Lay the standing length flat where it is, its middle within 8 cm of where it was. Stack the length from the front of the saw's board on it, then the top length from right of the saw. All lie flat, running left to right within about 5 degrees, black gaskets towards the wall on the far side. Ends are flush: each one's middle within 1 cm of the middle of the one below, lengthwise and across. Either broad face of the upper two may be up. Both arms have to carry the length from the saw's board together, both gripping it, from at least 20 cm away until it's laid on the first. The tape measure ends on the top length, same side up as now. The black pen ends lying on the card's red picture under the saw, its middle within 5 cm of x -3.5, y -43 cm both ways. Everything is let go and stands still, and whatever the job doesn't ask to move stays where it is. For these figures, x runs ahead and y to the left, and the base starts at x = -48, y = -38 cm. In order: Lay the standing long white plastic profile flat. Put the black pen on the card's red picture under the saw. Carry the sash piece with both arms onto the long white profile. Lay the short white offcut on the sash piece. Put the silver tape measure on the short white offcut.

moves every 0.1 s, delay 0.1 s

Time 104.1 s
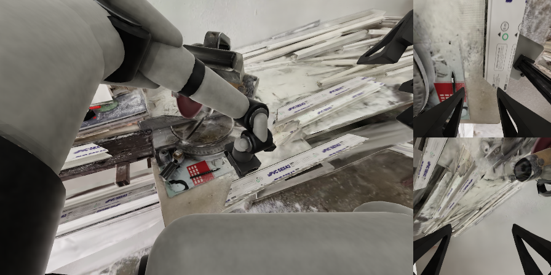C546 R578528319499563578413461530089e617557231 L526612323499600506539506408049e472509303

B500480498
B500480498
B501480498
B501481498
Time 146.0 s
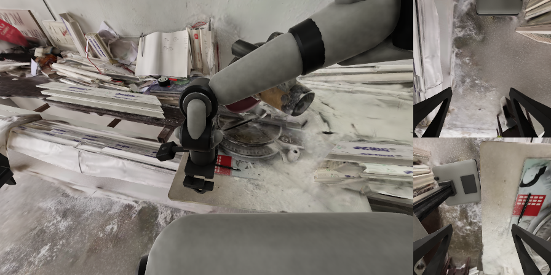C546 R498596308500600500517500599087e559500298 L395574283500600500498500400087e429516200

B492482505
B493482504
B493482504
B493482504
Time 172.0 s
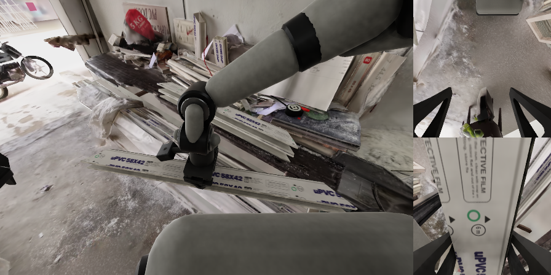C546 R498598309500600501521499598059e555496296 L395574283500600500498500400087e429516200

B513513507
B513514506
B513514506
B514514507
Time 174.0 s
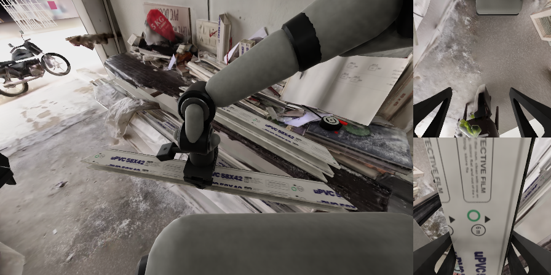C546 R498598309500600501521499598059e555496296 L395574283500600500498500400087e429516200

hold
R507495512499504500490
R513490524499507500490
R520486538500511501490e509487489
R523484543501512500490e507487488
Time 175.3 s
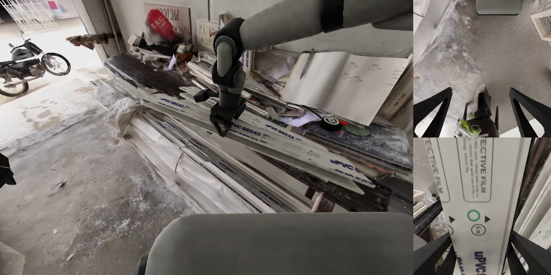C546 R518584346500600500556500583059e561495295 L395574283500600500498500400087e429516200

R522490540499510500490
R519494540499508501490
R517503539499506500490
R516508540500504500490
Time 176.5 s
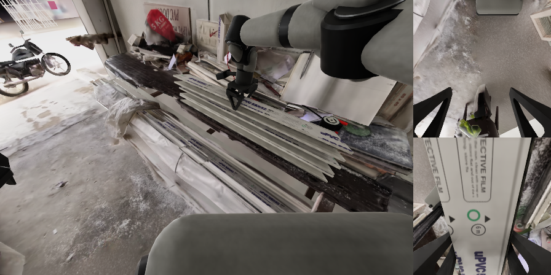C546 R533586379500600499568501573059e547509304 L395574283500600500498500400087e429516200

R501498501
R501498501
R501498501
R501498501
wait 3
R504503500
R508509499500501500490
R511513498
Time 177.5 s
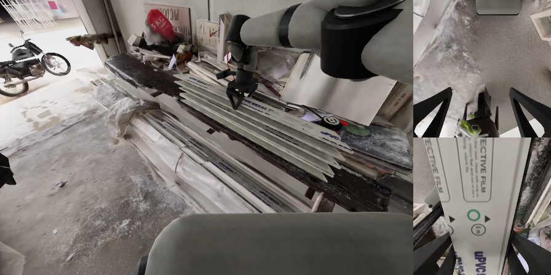C546 R533586380500600500568500573059e548509304 L395574283500600500498500400087e429516200

R513516497
R509514498
R506513498
R503509499
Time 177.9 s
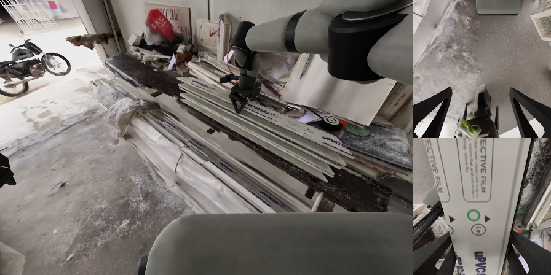C546 R536590379500600500569500573059e551510304 L395574283500600500498500400087e429516200

R502506498
R502503499
R503502499
R502502499
R502502499
R502502499
R501502499
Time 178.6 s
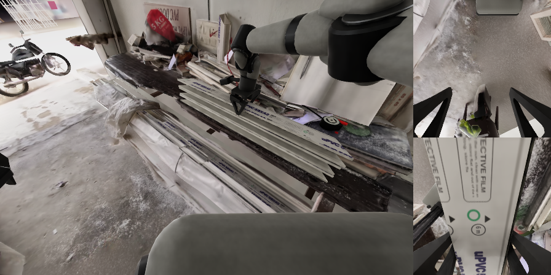C546 R537591379500600500569500573059e551511305 L395574283500600500498500400087e429516200

hold
hold
hold
R500501500500501500526
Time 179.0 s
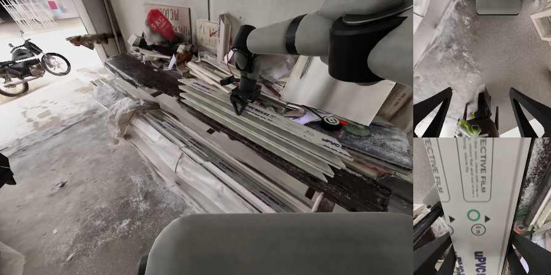C546 R537592379500600500569500572059e551511305 L395574283500600500498500400087e429516200

R500500500500501500526
R500500500500500500523
R499501499500500500505
hold
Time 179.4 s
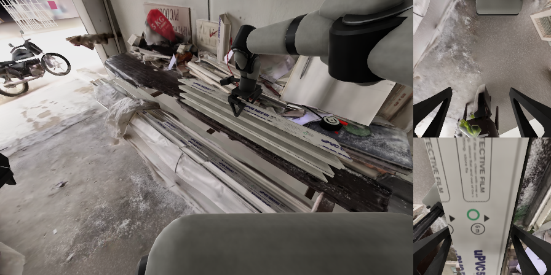C546 R537592379500600500569500572083e551511305 L395574283500600500498500400087e429516200

hold
hold
R503487495
R507474492
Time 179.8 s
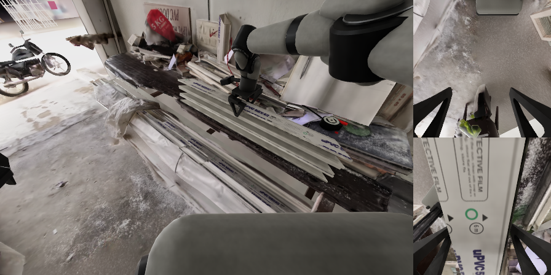C546 R537591379500600500569500572084e552510304 L395574283500600500498500400087e429516200

R519462486
R528460478
R538466473
R544471474501503499500
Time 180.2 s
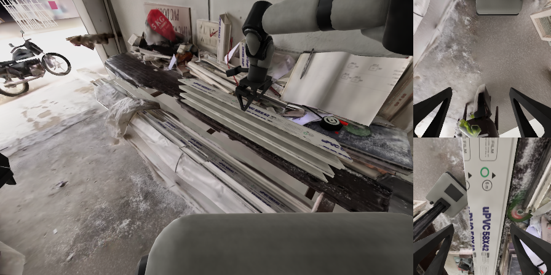C546 R543578371499600499568501573084e561500298 L395574283500600500498500400087e429516200

R552484482501507500500
R556493491501509500500
R558500496500511499500
R556503496500511499500
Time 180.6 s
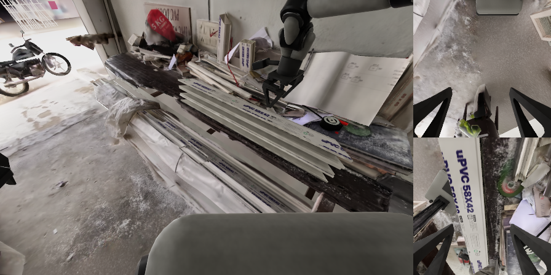C546 R563572364500600500575500566084e573493290 L395574283500600500498500400087e429516200

R555503497500511500500e523506493
R559504496500511500500
R559505495499512500500
R556503496499511500500
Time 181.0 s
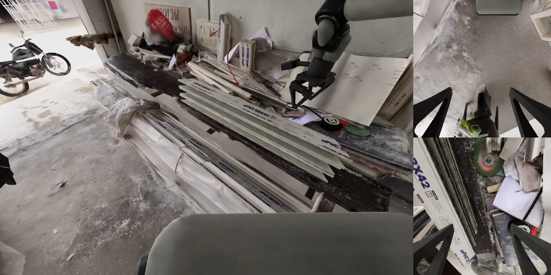C546 R584573363500600500584499554084e581495287 L395574283500600500498500400087e429516200

R554504497500511500500
R554505496500511500500
R546505495499509500500
R539505496499507500500
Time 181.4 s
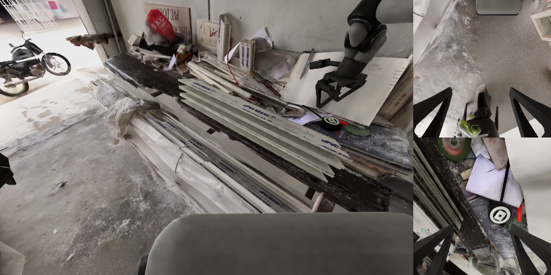C546 R605573362501600501591499541084e585497286 L395574283500600500498500400087e429516200

R525504498500504500500
R517503498499503500500
R509502499
R504502500
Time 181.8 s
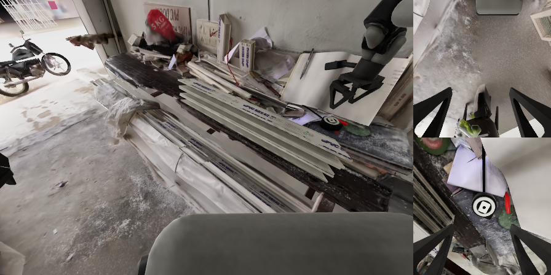C546 R615574361500600500594500534084e587499287 L395574283500600500498500400087e429516200

R498503500e503502500
R498503500e504502499
R499503499
R502503498
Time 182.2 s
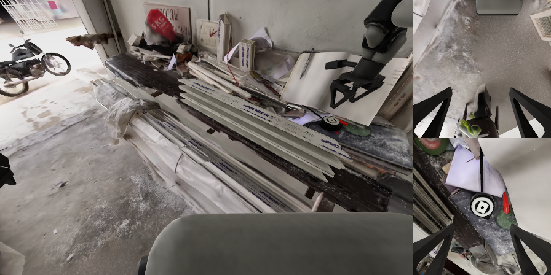C546 R615574361501600500594499535084e587500287 L395574283500600500498500400087e429516200

R501502499
hold
hold
hold
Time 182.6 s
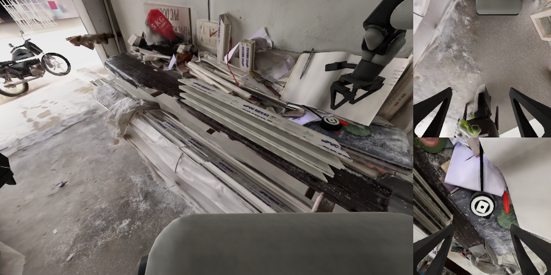C546 R615575361501600499594500535084e587500287 L395574283500600500498500400087e429516200

hold
hold
hold
R499511501501498500490
R499522503501497500490
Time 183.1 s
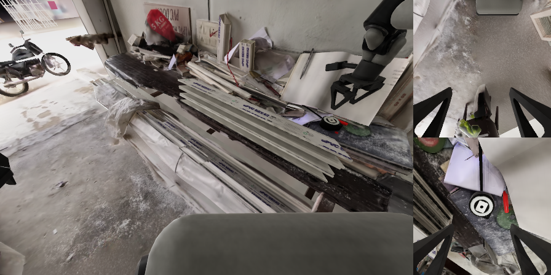C546 R615575361501600500594499535079e588501287 L395574283500600500498500400087e429516200

R498532503500497500495
R498534502500497500500
R497529502
R499525501
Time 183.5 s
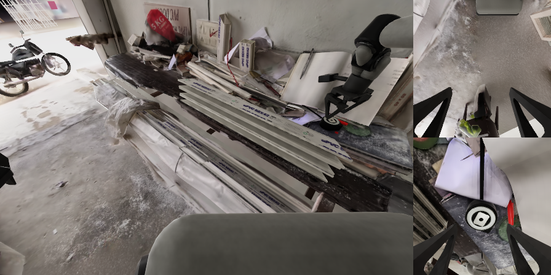C546 R615586361501600500592499538073e590505289 L395574283500600500498500400087e429516200

R499518501
R499514501
R499506502
R499502502
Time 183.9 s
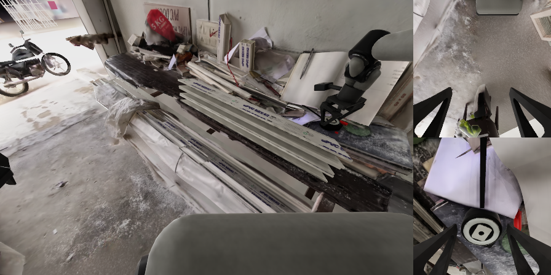C546 R615593361501600499592499538073e591508290 L395574283500600500498500400087e429516200

R499500502
R499499502
R499499502
R499499502
R499500502
hold
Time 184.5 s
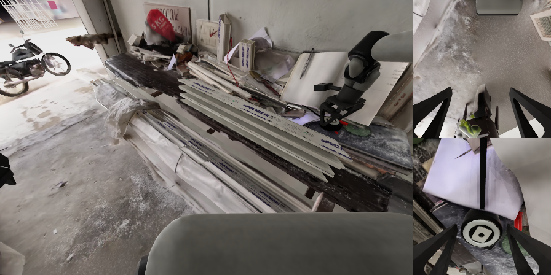C546 R615593361501600500592499538073e591508290 L395574283500600500498500400087e429516200

hold
R499499501500500500460
R499500501500500500460
R499500500500500500460
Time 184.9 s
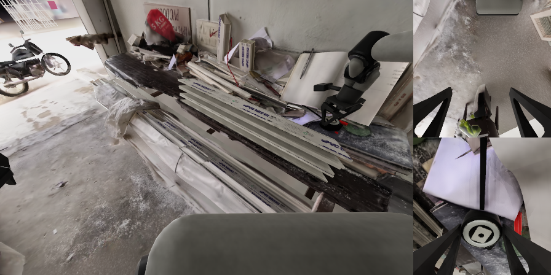C546 R615593362501600500592499539058e591508290 L395574283500600500498500400087e429516200

R499500500500500500460
R500500500500500500460
R500500500500500500460
R500497499497500499490
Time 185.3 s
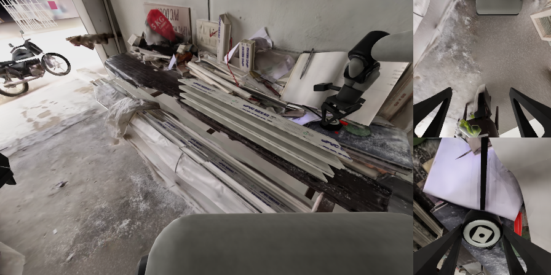C546 R615593362501600500592499538056e591508290 L395574283500600500498500400087e429516200

R500494499495500498490
R499493499494500498490
R500491499494500497490
R504491490496500497490
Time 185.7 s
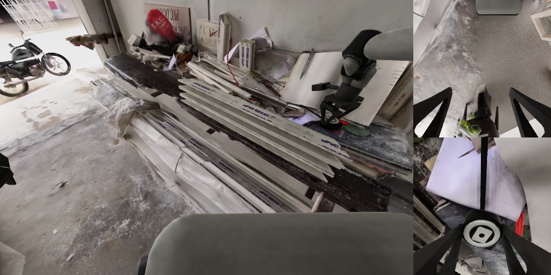C546 R614592361502600494592500539056e588508292 L395574283500600500498500400087e429516200

R505492481
R508494474
R513493471
R511478480503502500490
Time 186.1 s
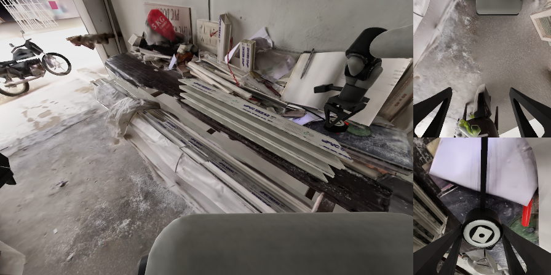C546 R615590354504600491592500540056e590504288 L395574283500600500498500400087e429516200

R507464489505501502490
R504458498506501502490
R503462499506501502490
R501475499504500501490
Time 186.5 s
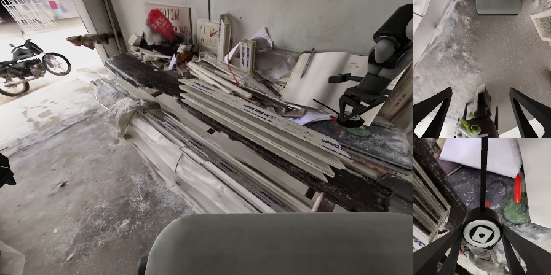C546 R617578351502600498592500539056e593498279 L395574283500600500498500400087e429516200

R502483498
R503492497
R503497498
R503499498
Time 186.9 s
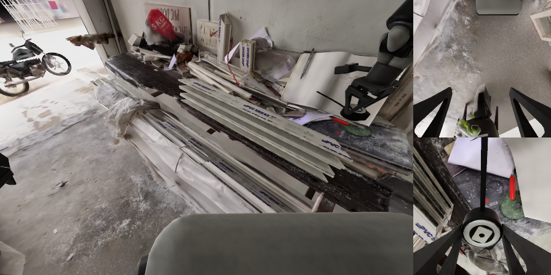C546 R616572351501600500592499539056e593495276 L395574283500600500498500400087e429516200

R502499498
R502499498
R502499498
R502499498
hold
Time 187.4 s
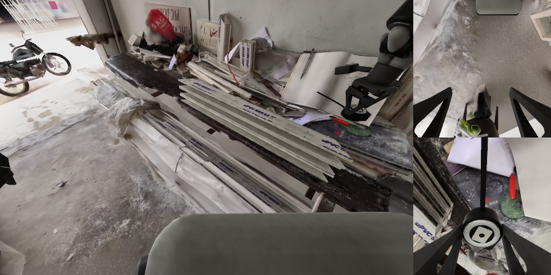C546 R617573350501600500592499539056e593495276 L395574283500600500498500400087e429516200

hold
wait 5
R485500498500495501490
R470500496500490500490
R453500495501485500490
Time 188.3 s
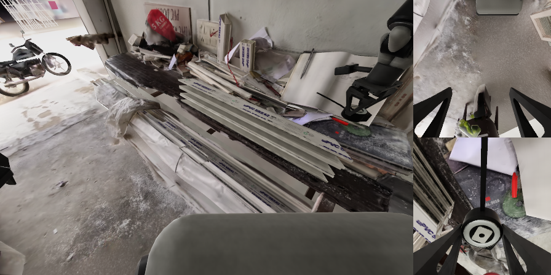C546 R614573349501600499591500542056e593494275 L395574283500600500498500400087e429516200

R446499494501483500490
R444498493501482501490
R444498494502482500490
R445500493501483500490
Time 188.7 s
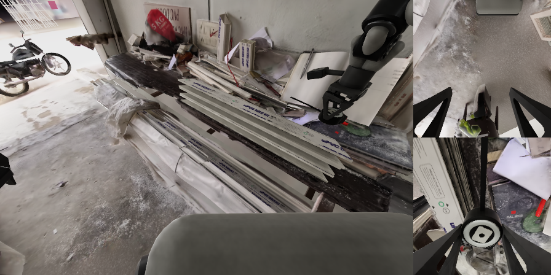C546 R593572346500600499578500562056e592490271 L395574283500600500498500400087e429516200

R445500493501483500490
R459508497501487500490
R471517499501491500490e502506509
R487519501501496500490e505509510
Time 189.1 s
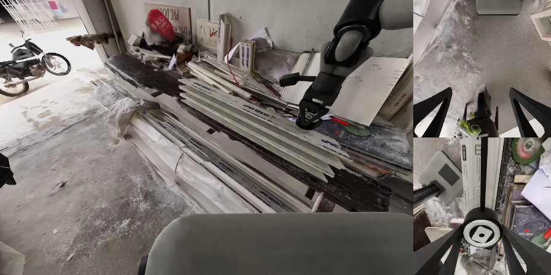C546 R575574343501600500565499576056e590488270 L395574283500600500498500400087e429516200

R495519498
R500510500
R500504501
R499502501
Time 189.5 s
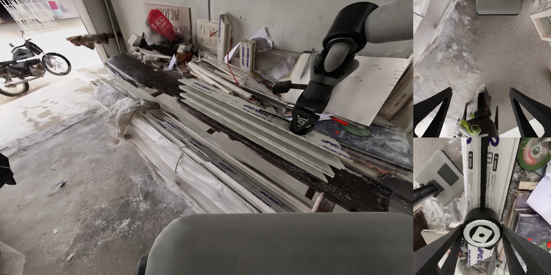C546 R573579343501600500563499578056e591491272 L395574283500600500498500400087e429516200

R498501501
R498501501
R498502501
R499501501
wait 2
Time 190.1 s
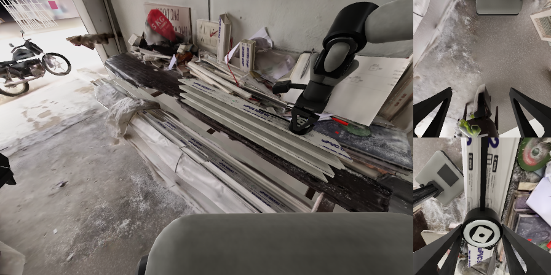C546 R573579343501600501563499578056e591491272 L395574283500600500498500400087e429516200

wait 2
R500501500500500500525
R500501500500500500525
R500501500500500500522
hold
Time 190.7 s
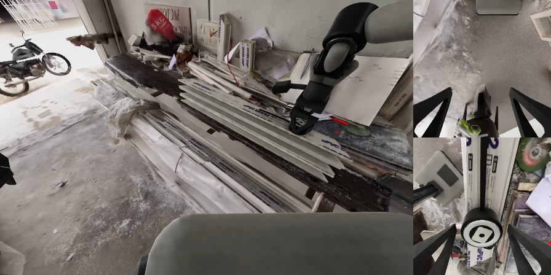C546 R573579343501600501563499578078e592491273 L395574283500600500498500400087e429516200

hold
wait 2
R500483500
R500467500
R507457487
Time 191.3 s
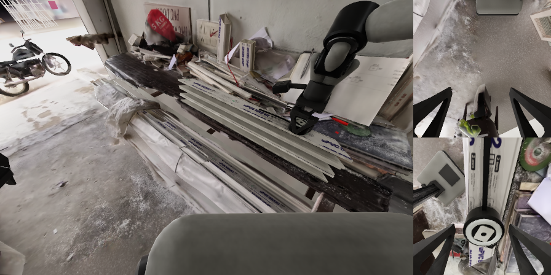C546 R573577342500600499563500578079e592490270 L395574283500600500498500400087e429516200

R512456474
R518469456
R521481449
R519488452
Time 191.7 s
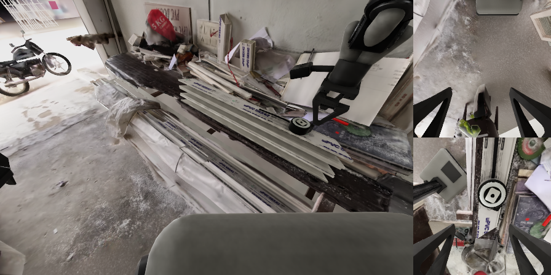C546 R578563331501600501562499578079e593484255 L395574283500600500498500400087e429516200

R516488461
R510490473
R506494481
R503496491
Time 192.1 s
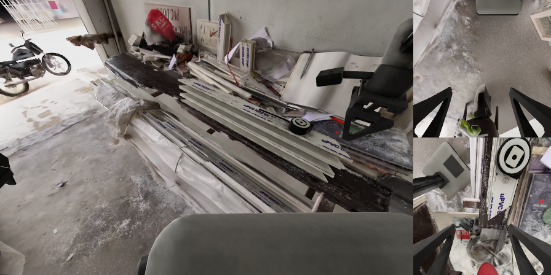C546 R583560317500600501563499578079e596485239 L395574283500600500498500400087e429516200

R501498496
R500499498
R500499498
R500499498
R500500498
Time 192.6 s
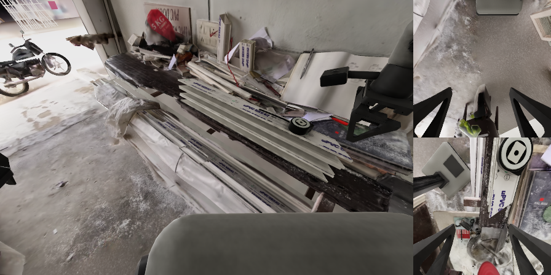C546 R584559315500600501563499578079e596486236 L395574283500600500498500400087e429516200

hold
hold
hold
hold
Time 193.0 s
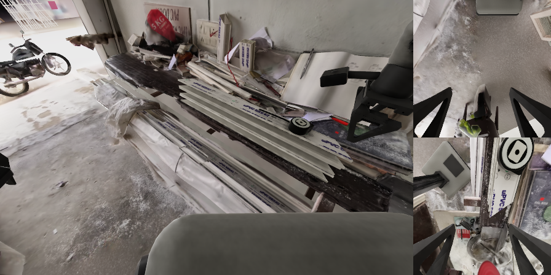C546 R583559315501600501563499578079e596486236 L395574283500600500498500400087e429516200

hold
hold
hold
hold
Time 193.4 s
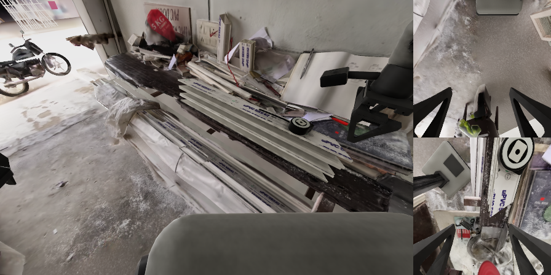C546 R583559315501600501563499578079e596486236 L395574283500600500498500400087e429516200

hold
hold
hold
hold
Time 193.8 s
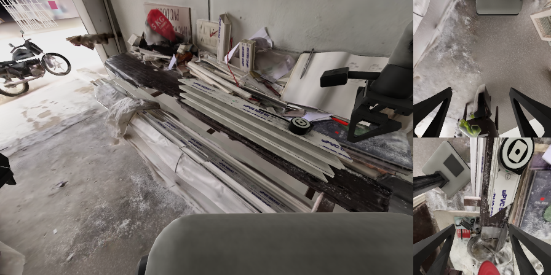C546 R583559315501600501563499578079e596486236 L395574283500600500498500400087e429516200

hold
hold
